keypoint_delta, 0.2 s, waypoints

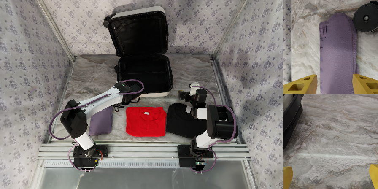R 298 893 543, -9 46 88, 100 2 9, 93. L -193 809 422, -53 77 35, 83 56 4, 39. Camera 963, -1 86 50, 100 2 0

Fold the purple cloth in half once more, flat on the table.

R500500500 L498496496505505495497501494
